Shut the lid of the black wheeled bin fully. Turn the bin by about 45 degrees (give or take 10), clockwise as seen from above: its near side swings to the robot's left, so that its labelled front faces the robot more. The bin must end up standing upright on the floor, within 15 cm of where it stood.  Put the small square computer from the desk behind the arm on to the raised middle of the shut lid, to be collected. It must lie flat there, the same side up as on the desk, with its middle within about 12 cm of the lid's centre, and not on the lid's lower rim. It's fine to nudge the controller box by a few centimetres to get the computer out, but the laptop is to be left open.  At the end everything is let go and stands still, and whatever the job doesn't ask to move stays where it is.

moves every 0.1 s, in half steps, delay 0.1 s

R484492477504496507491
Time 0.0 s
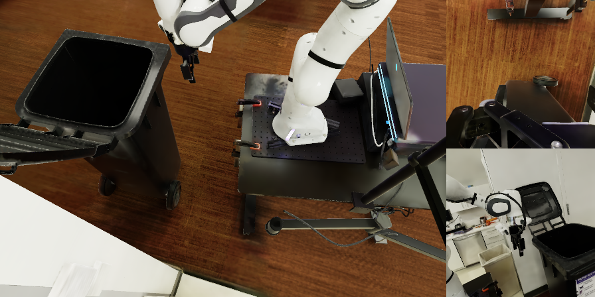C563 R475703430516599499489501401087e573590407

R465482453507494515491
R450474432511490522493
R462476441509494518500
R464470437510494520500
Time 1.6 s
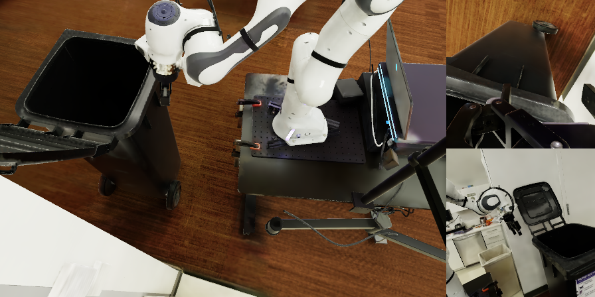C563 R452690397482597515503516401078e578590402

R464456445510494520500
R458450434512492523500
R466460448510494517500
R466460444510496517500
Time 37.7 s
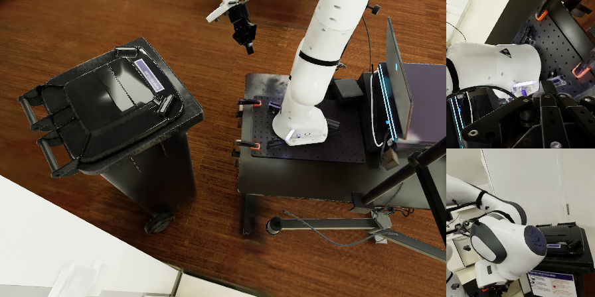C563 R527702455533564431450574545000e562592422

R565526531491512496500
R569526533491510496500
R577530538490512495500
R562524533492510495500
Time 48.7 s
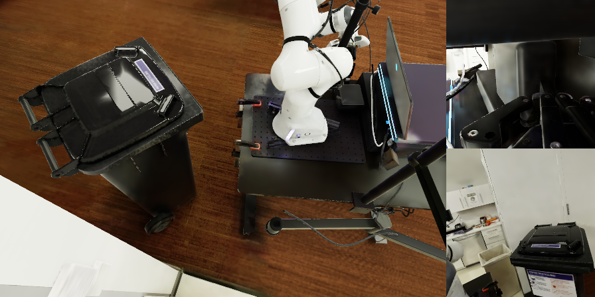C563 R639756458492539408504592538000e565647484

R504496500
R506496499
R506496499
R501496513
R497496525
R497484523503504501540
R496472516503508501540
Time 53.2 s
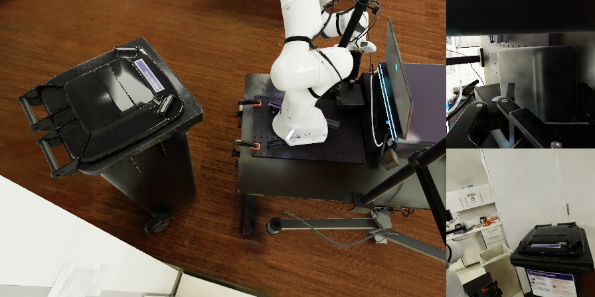C563 R637755450482544412508590543070e567641482

R500498488
R500498488
R500498488
R500498488
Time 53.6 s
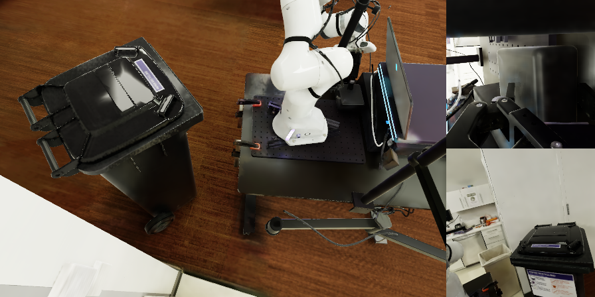C563 R637755449483545412508589544070e566641482

R500498488
R498498489
R498498489
R498498489
R499498491
R499498491
R499498491
R498498492
R499498494
R500498496
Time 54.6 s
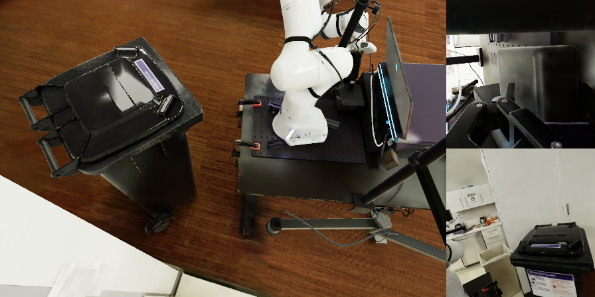C563 R637755448483545412508589544070e566641482

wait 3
R500492500494500501500
R502484499489500502500
R502478499485500502500
R503472498480500502500
R507470503477500505491
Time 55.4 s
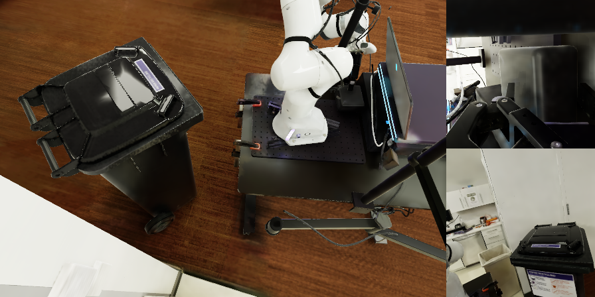C563 R637755448482544412508590543070e566641482

R508472509474500504491
R510476513473500505493
R514480515472500503500
R515486517476498503460
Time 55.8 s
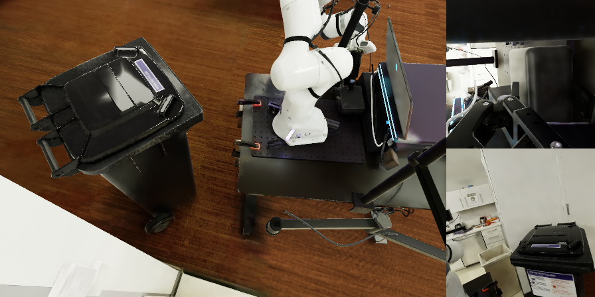C563 R636751447481535408506594535061e567643483

R515490521479498501460
R514492520484498500460
R514490515486498499460
R514488515488498500460
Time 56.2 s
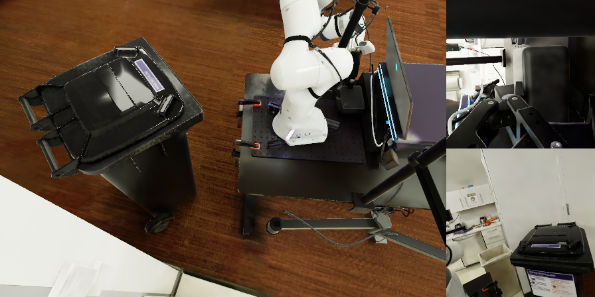C563 R636751448480530407505595529054e567647484

R514488515490500499460
R516486526490498499490
R517486539493496500490
R517486551493494500490
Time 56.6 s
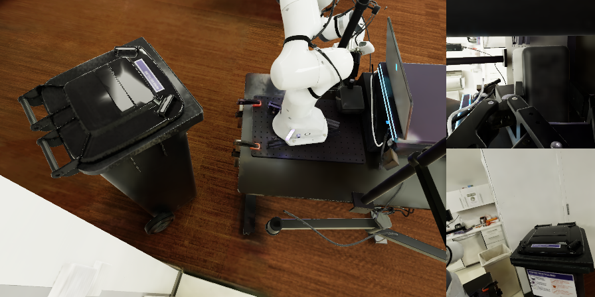C563 R636752448480528406504596528054e568649485

R516486558495494499490
R515486563495492499490
R513488564495492499490
R513488564495492499490
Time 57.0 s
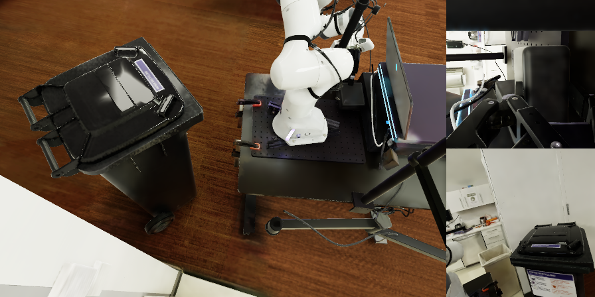C563 R638751453482528406504596528053e569650485

R512488563493494497490
R513490560493494497490
R513492560496494498490
R510492548496496498490
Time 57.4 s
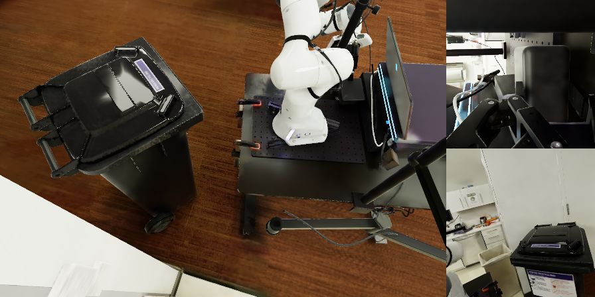C563 R639751459485527405503596527053e569652486

R509494546496496498490
R509496546
R509496546
R508498549
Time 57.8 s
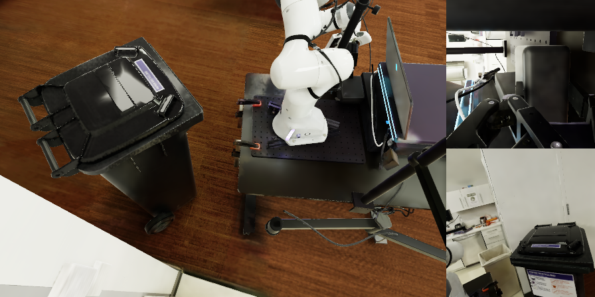C563 R639751462485526405502596526053e570654486

R508498549
R507500550
R506500548498496497490
R505500544
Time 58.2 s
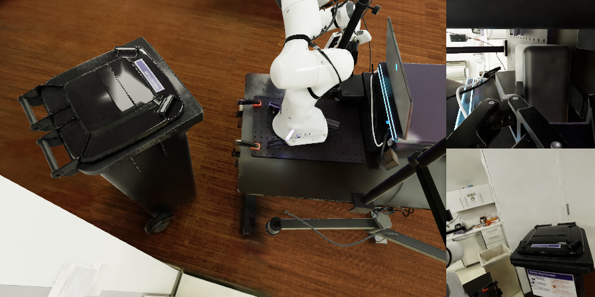C563 R640751465485526404502597526053e571656486

R504500537
R504500533
R502498531
R502498531
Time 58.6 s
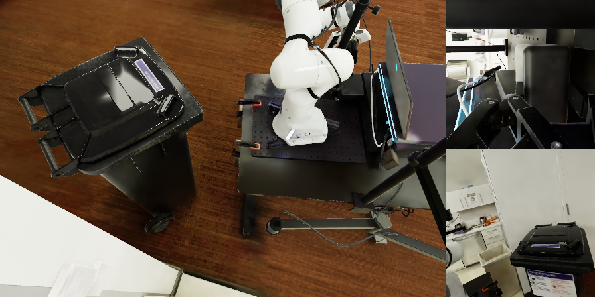C563 R640751466486525404502597525053e571657487

R502498531
R503498528
R502500520
R500496504
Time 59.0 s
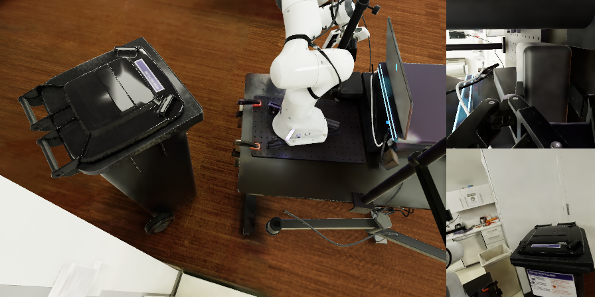C563 R640752469487526404503597526053e572657487

R498492489
R496492486
R497492488
R498492492
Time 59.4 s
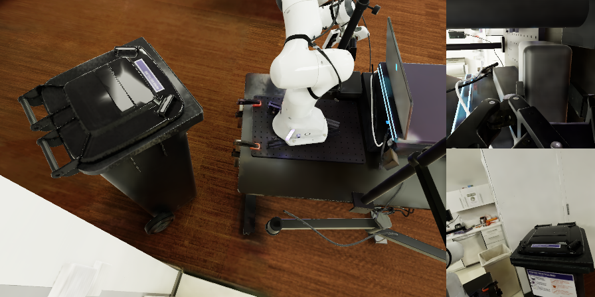C563 R641752471487526404504597526052e573658487

R497492495
R498494497
R499494498
R499494498
R498492497501498502514
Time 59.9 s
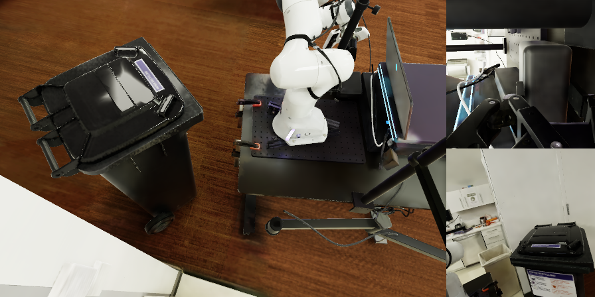C563 R641752470487525404504597525052e573658487

R496490493501498502511
R495492484501498502511
R494502478504498502505
R495510473507500503500
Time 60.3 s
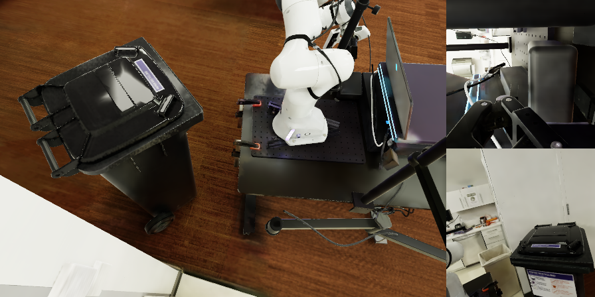C563 R641749469488523403504597522063e572658487

R493518465508500502500
R494522459509500504500
R494526459509500504500
R495528465509498504500
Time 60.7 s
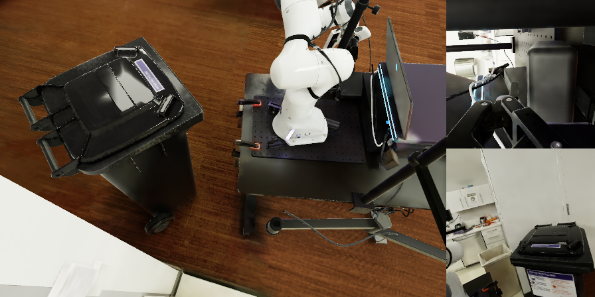C563 R640748466487522403505598521063e571657487

R496528470509498504500
R496528470509498504500
R496528474509498504500
R498528473510500505500
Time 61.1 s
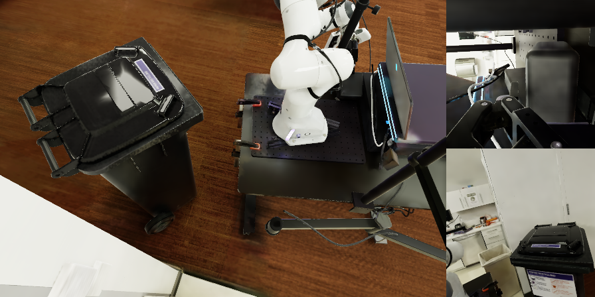C563 R640748463488521403505598521063e570656486

R499528471510500505500
R499526475512500504500
R499526479512498504500
R498526485512498504500
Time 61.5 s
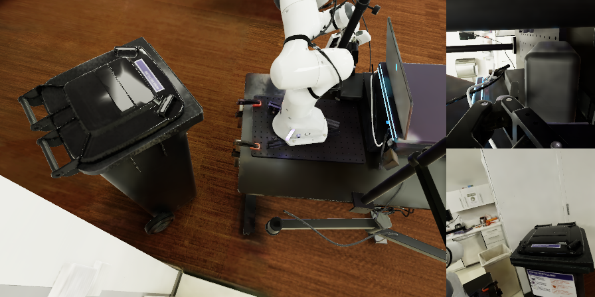C563 R640748461487521403505598521063e569655486

R497524488512498504500
R497524488509498504500
R497524488509500504500
R497522490509500504500
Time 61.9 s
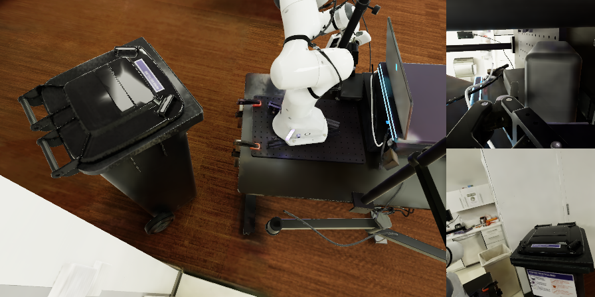C563 R640749461488522403505598521063e569654486

R497520495508500502500
R497514499505502501500
R498508504
R498500504
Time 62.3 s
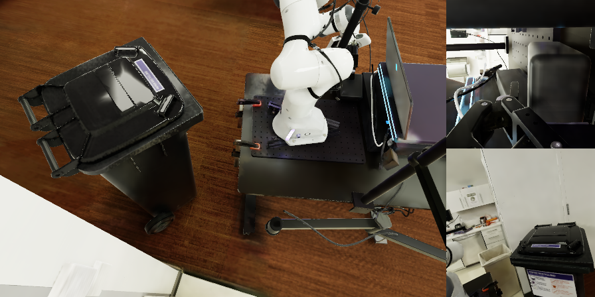C563 R640752459488525404503597525063e568654486

R498500504
R498500504
R498502504500500500460
R498504504500500500460
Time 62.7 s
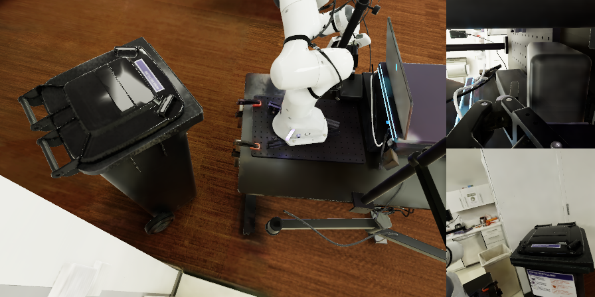C563 R640752459488525404503597525063e568654486

R499504503500500500460
R500502500498500501460
R500502500498500501460
R500502500498500501460
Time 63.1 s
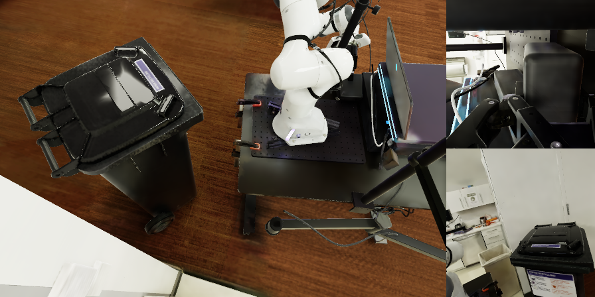C563 R640752460488526404503596526053e568654486

R500488504496500500490
R498476508494500501490
R497462514491500501490
R496450516489502502490
R496438524487500501490
R500432531487500501490
R508432551487498501490
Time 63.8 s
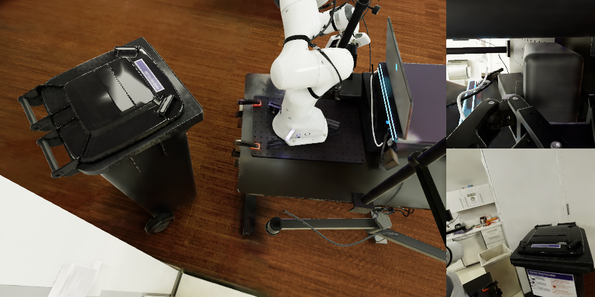C563 R638750460486524404502597524053e568653486

R513432567487496498490
R519440582489496497490
R523446589491496496490
R525452592491496496490
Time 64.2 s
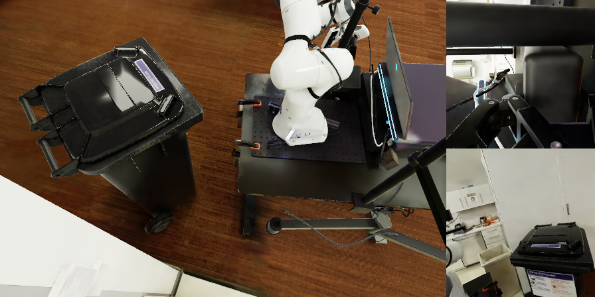C563 R636745468486523404501597523053e569653486

R527458591489494497490
R527462591486490497490
R524464586482486497490
R522468578482484497490
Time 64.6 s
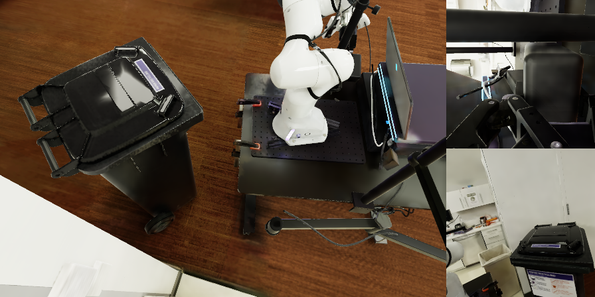C563 R637741478486524404501597524053e572654486

R518474557482486497490
R516476549484486496490
R514476543484486496490
R513474541485488498490
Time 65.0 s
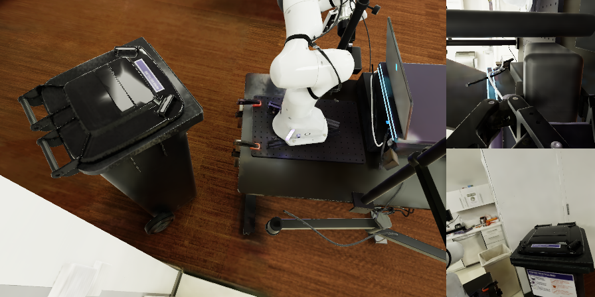C563 R639738486490522403500598522053e574659487

R512474539485488498490
R513476537486490499490
R513476534486490499490
R512478532487490498490
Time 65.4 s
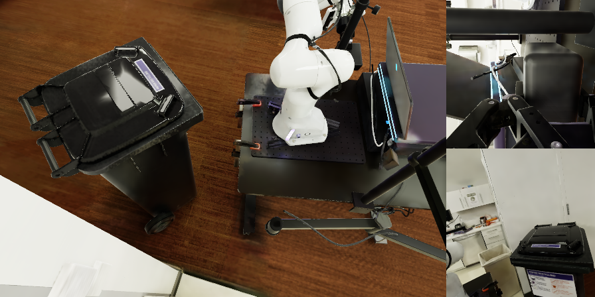C563 R639737491494520402500598520053e575662487

R510478532486490497490
R507480526486490497490
R506480522487492498490
R505482516487494498490
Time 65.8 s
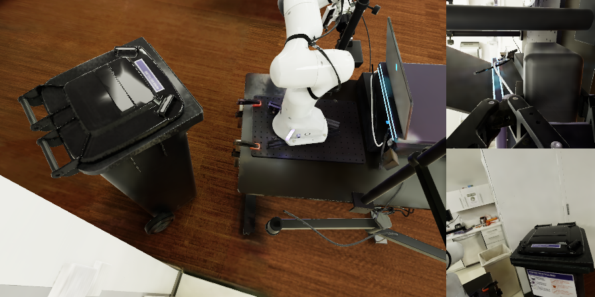C563 R640736493496519402499598519053e576664487

R506482513487494498490
R506482510489494497490
R506484510489494497490
R504488511492496498490
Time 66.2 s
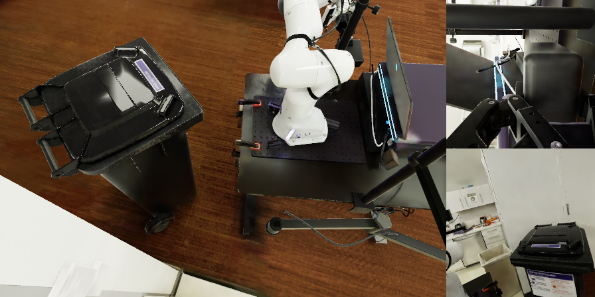C563 R640735494497517401499599517053e576665487

R503492512495496499490
R502496511
R502498508
R500498504
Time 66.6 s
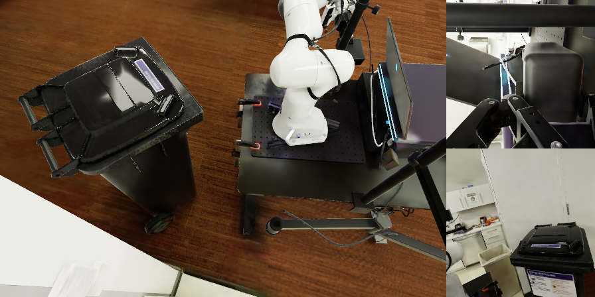C563 R640734495499513401500599513053e576668488

hold
hold
R501498497
R500498496
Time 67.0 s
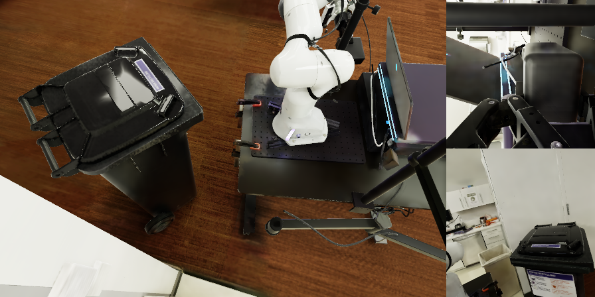C563 R641734496500513401500599513053e577668488

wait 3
R476486514
R454476532497500499490
R435466551
R439470551
R430474542500498500490
R423478530
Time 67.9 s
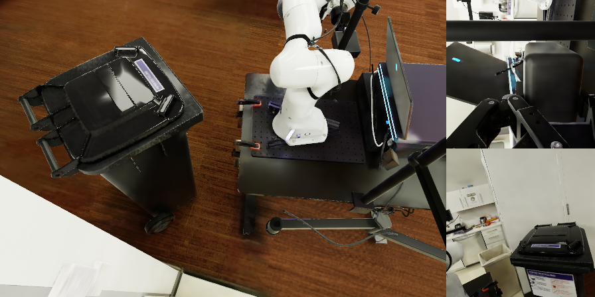C563 R635729500499511401500599511053e575668488

R412478521500502500490
R425482515
R418478503
R412476490503506498490
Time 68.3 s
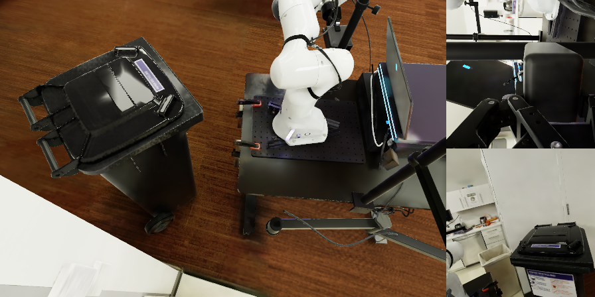C563 R624725504502509400499600509053e570667488

R400472478503508498490
R413474476503508498490
R409474469503508498490
R406474464503508498490
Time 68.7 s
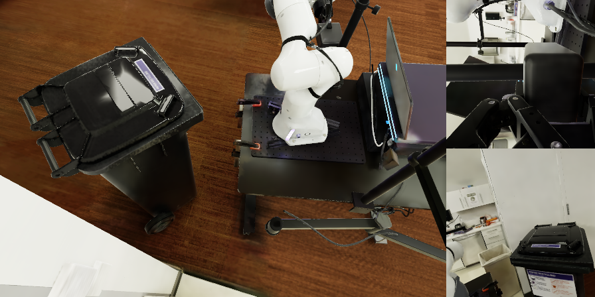C563 R613721504502508400499600508053e562662487

R400472458503510498490
R413478461505508497490
R412478459505508497490
R409476457507508496490
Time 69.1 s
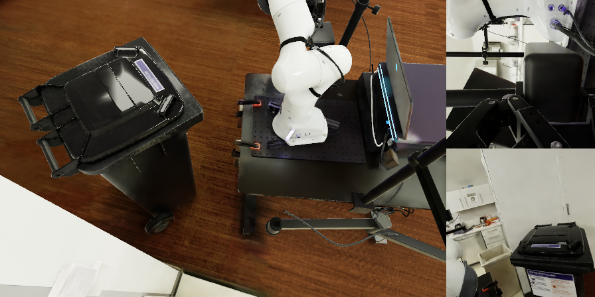C563 R602717500500507400499600507053e554655485

R404476453507508496490
R419480458508508498490
R415480456508506498490
R412480455508508498490
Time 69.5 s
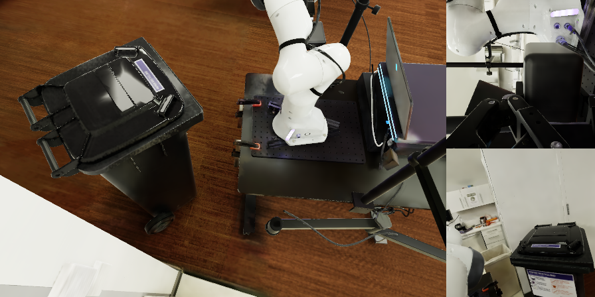C563 R592714496499507400499600507053e548649482

R406480452508508498490
R420484457508508498490
R418482456509506495490
R414480454509508495490
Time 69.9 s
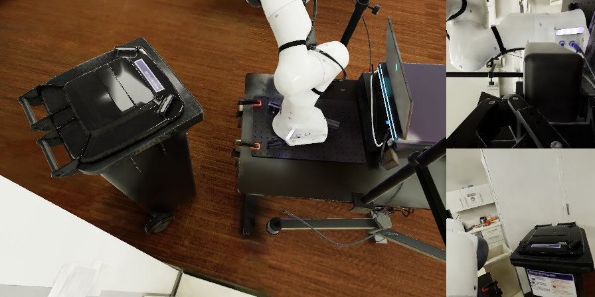C563 R580710491498507400498600507053e541642477

R406478452510508497490
R419482458510508497490
R417478455510508497490
R414478454510510497490
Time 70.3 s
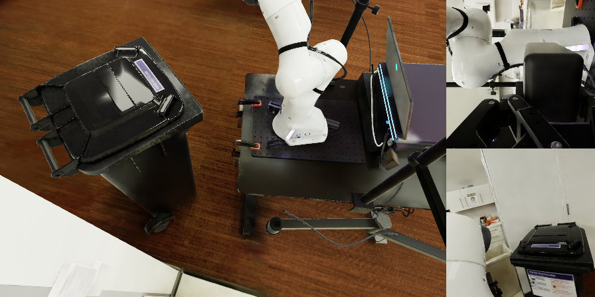C563 R569707486497507400499600507053e536636472

R406476449510510497490
R420480457509510495490
R417478455507510496490
R411476453507510496490
